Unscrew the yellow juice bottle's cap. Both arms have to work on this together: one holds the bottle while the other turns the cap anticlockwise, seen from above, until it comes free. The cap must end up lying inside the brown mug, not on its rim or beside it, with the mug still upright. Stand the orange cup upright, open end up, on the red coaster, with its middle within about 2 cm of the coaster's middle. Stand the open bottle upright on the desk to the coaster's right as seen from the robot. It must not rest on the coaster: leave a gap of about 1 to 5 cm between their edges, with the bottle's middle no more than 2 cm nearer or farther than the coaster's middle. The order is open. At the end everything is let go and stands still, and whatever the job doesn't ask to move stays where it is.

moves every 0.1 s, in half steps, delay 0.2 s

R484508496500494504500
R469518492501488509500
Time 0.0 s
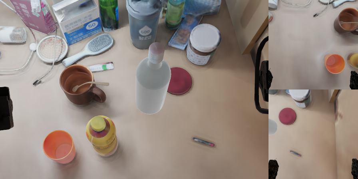C566 R568628313494588547599499513094 L432631296496588547599499511094

R436534483505478519500
R406536477511466530500
R376538470521456545500
R359540471527450556500
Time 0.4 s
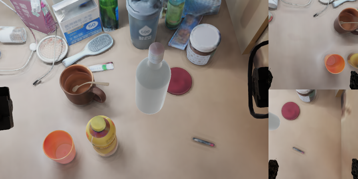C566 R564634310488590542598504518094 L432631296496588547599499511094

R345544472532440565495 L517504500497512503493
R339538476538434571495 L534508501491524505493
R344528485548430569500 L563516499485546511490
R348518487558428566500 L581522496478562513493
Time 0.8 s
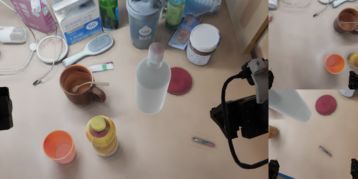C566 R545648302458581540588526540091 L433631296497588548600499508089

R362502490568430557500 L592528490474572516490
R376490491572436551500 L594528486473576515493
R392478495575444543500 L595524484477578514490
R402476497577450539500 L593520483478578511493
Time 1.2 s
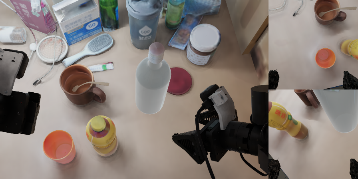C566 R526662296426560532561539569090 L447634298507592540597503476077

R411474497574458536495 L592516485482578508490
R417476497569462532495 L594514486483576504493
R422482497562470529500 L597516485485574500492
R425484498556474527500 L599516484484570496495
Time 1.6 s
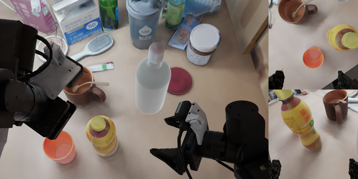C566 R512668294412540526537524590086 L463639298515595527579505439064

R433490501548482526500 L582522483487558495500
R440488510544488524500 L565528483490546494500
R450486517539494522500 L536532484492530493500
R458482518532498522500 L519538486491520494500
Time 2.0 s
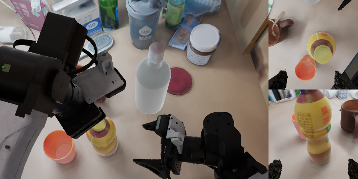C566 R502675291406530518522511597085 L476643298521597515554502416058

R467478517527500519500 L510526491494512493500
R475478514521502517500 L511508494499508493500
R484474509516502513500 L511498494500506494500
R490474504513502510500 L510498491499504493500
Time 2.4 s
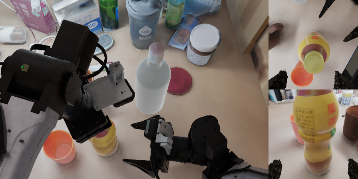C566 R496679292405524518519503598085 L479648297522597509546498411058

R495478502510502508500 L507498488498504495500
R496482500506500507500 L507498488498504495500
R496486500504500506500 L507496488498504495500
R496488499 L504496491
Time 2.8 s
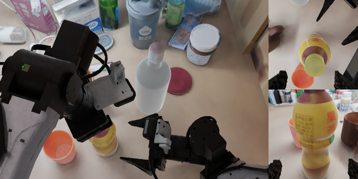C566 R495677293404521519519499598085 L479648297523597510545498411058

R496490499 L501494492
R498496499 L499496493
L498496495
L499498497
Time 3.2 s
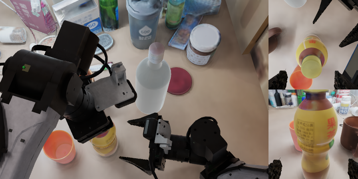C566 R495676293404518519519498598085 L480648297525596509544497410058

hold
hold
hold
hold
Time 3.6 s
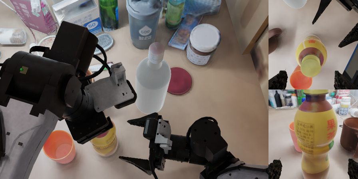C566 R494675293404518520519498598085 L480648296525596509544497410058

R490512503 L498510499
R481522505 L498518499
R459532511 L497528501
R442524522506502502500 L500530506
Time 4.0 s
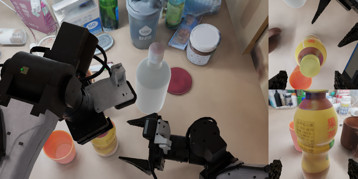C566 R494677293404519519519499598085 L480649295525596508544496410058

R434504532510502506500 L500526511507500499492
R432484540515504510500 L502522516507498499492
R445476536513506512494 L502516516509498499491
R454478529510504508494 L501512518507498499495
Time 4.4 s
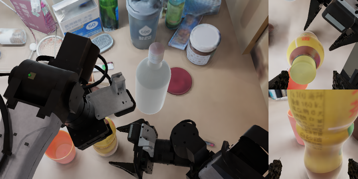C566 R487687293404524516517502598085 L479654294524597505544494410052

R464480524508504507491 L500506515507498499500
R471482523506504507494 L501500513507498499500
R479486520504504506500 L499498513507498499500
R484486517505502504500 L498496510
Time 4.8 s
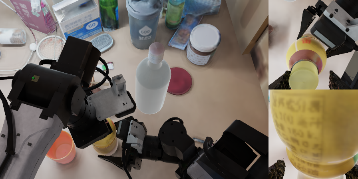C566 R481686295404521518518499598075 L480657294525597506544494410046

R485482516507502505500 L498496510
R486480514507500505500 L499496508
R488482514507500505460 L499498508504498501460
R488482513507500505460 L498498506502498501460
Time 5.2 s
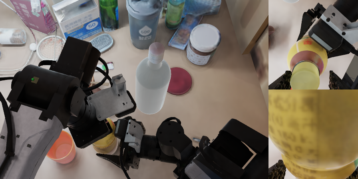C566 R480686296404521519520499598074 L480657295525597507544496410046

R489484506505498504460 L499500504502500501470
R491484507505498504460 L499500504500500500470
R491484505505498504460 L499500504500500500470
R493484506504498506460
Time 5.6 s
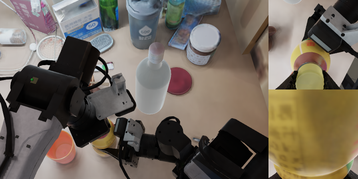C566 R479686297404521521521499598050 L480657295525596508544496410030

R494486504504498506490
R495486502504498506490
R497486503504500506490 L504498500500484500490
R497486501505500504490 L504498500500468500490
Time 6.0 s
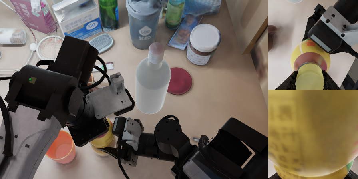C566 R479686297404521520520499598050 L479657296525597509545497411030

R499486502 L502498501500440500490
R499486502 L499498502500420500490
R499486502 L499498502500408500490
R499488502 L499498504500400500490
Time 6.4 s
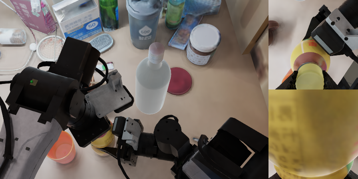C566 R479686297404521520520499598050 L479657296523597512557497418030

R499488502 L497498503503398499490
R499488502 L497498503503396499490
R499490502 L495498502503394499490
R499490502 L495498502503394499490
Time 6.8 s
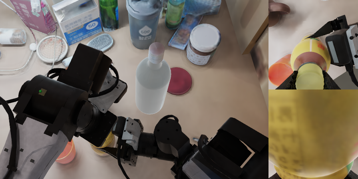C566 R479686297404521520520499598050 L480656296514597520587498451030

R499490502 L495498502502394501490
R499490502 L495496502502394501490
R499490502 L494496504501406503490
R499492502 L494498504499416502490
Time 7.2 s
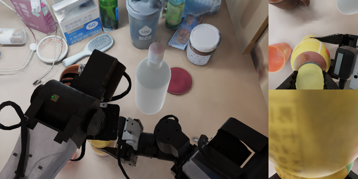C566 R479686297404521520520499598050 L481656296503596526600498497030

R500492500 L495494502499442504490
R500494500 L497486503499464504490
R500494500 L497474503500480504490
R500494500 L497466503500490506490
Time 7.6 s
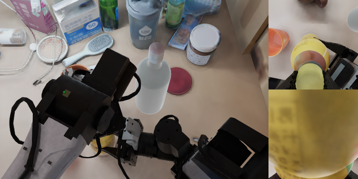C566 R478686297404520520520498598050 L481655296495597526595496532030

R500496500 L497466503500494506490
R500496500 L494470500496496509490
R500496500 L487488495492494510490
R500496500 L488498493491496512490
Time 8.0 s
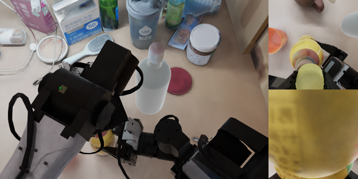C566 R478685297404520520520498598050 L482649297496596529593493536030

R500496500 L488506493491496512490
L489506496494496510490
L490504498494496509490
L490502498494496509490
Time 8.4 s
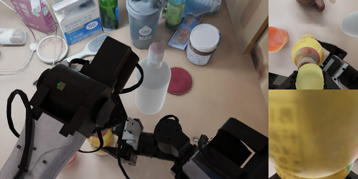C566 R478685298404520520520498598050 L482648297496596527593494536030

L492502499496496509490
L492502499497498507490
L492500499500498506490
L494498500
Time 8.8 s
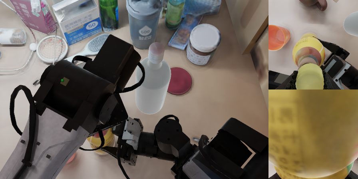C566 R478685298404519520520498598050 L482648297493597525593497537030

L496498500
L499500502
hold
hold
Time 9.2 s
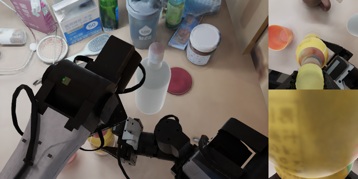C566 R478685298404519520520498598050 L481648296491597525592499538030

hold
R500500500500500500536 L493490519499498497490
R500500500500500500536 L483482538499494497490
R501500498500500500529 L467486571494486493490
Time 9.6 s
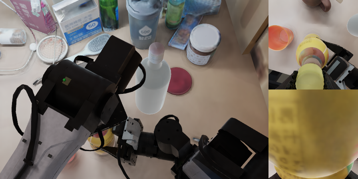C566 R478685298404519521521498598053 L481648297491596525592499538030

R504530495488500491500 L448498591487478488490
R520540493483500484500 L441536605480472486490
R534528490481500484500 L445568605473470481490
R544498487480502481500 L452594599472474478490
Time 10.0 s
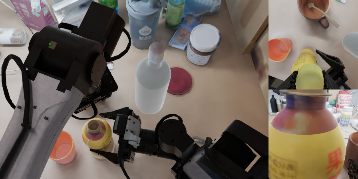C566 R477677298403510521520491598085 L475645311490597524587497549030

R552480484478502478500 L457602597475476477490
R551486480473504470500 L468604574480482479490
R548512478464504462500 L480604556484486481490
R541546478454506449500 L495590535491492484490
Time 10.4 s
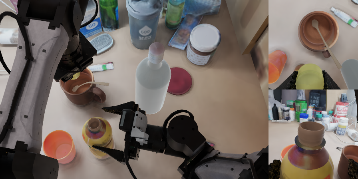C566 R481663297402505521521488597085 L464660329492599509576500565030

R535560482448506442500 L502580527497494486490
R530560484449510434500 L506568517499496487490
R531562482449512428500 L506560513500496489490
R517562490454514421500 L504544512500496489490
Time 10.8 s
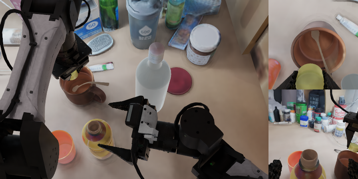C566 R485652295403511522521490597085 L462671333494600503573502568030

R506566491456512416500 L503532508500496489490
R493578495462510418489 L503522508499498491490
R491596501464510419489 L501522503499498491490
R496624499467510426484 L502522501497498490490
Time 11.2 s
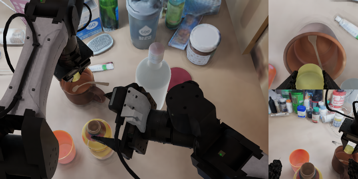C566 R482640297409534525524494597083 L462676335495600504573501568030

R499626497472508435489 L502522501497498490490
R507618492478506448484 L502516501499498493490
R512604492481504460489 L502512501
R517586490483502467494 L504508500
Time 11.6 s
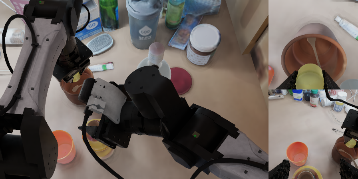C566 R475645299419554524526495597062 L462678335497600503572500569030

R520574488485502473500 L503504499
R518570488485502473500
R519570486484502474500
R519568486484500474500
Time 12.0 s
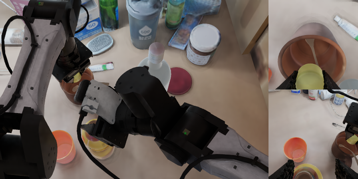C566 R475648300422558525527494596054 L462679335499600503572498570030

R519568486483500474500
R519564484484500476500
R517546485486500481500
R514526486492500488500
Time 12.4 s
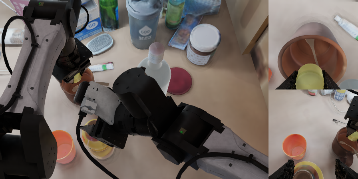C566 R475651300424560524527495596054 L462679335499600503572498570030

R510516491495500491500
R507510494498500495500
R503504497
hold
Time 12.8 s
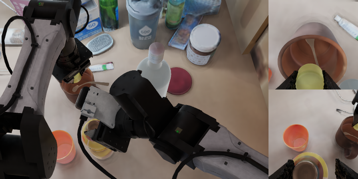C566 R477657298429567521527498596054 L462679335499600503572498570030

hold
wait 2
L503516499
L503530497
L504540500
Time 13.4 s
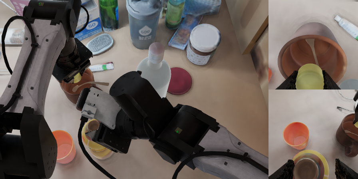C566 R477657298430568521527498596054 L462679335499600503572499570030

L505538509
R498498495499500502493 L505526515509500499490
R497496490499500502493 L506520517509500499490
R496494488499500502493 L506512517509500499490
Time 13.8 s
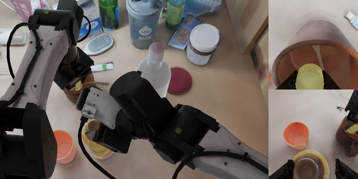C566 R477657298430568521527498596052 L462687333499600499572501569030

R498494488 L505508515507500499490
R501494492 L504506510
R503494497 L505502509
R505494498 L503500508
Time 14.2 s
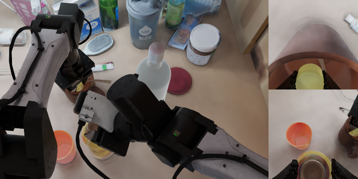C566 R476657296430568520525497597044 L462689334499600501572500569030

R505494498 L503498508
R505494498 L503498508
R505494498 L503498508
R505494498499502502460 L502498505504500501514
R503496497499502502460 L502498505502500501509
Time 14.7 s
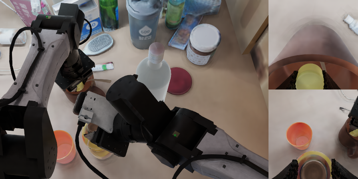C566 R476657296430568520525497597044 L462690334499600501572500569030

R503500499500502500476 L503498503502500501508
R503500499500502500476
R503500499500500500476
hold
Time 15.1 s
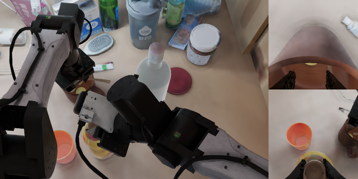C566 R476657296430568521526498597024 L462690334499600502572499569039

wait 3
R500486500
R500472500
R505440498 L500478500
R508408497 L499458502
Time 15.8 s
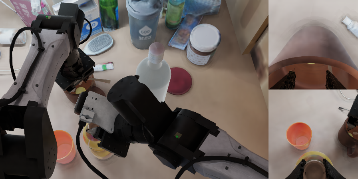C566 R477657296430568521526498596024 L462690334499600502572499570039

R534384496503502503490 L500422506
R554364500508504512490 L500396506
R587378503513512516490 L491392479498496499500
R615398508514518514490 L483402446498492499500
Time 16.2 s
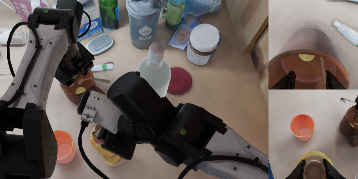C566 R482653293436575518527501596024 L463683338500600507572495570039

R624430513514524512490 L498420409500492504500
R626468520510528508490 L514404396516494509500
R622494529505534504490 L539404412525500519507
R615496540505536504490 L561414449533506530507
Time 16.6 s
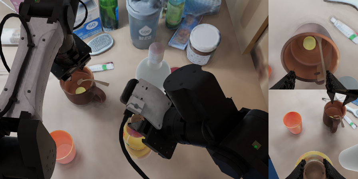C566 R502640294437571531542498591024 L462673333499600506570496572039

R605484555509538506490 L556446479528508533508
R601476566512540509490 L535474488519506533500
R593474580513540510490 L500480496514498525500
R587476589513538510490 L478478502512494518500
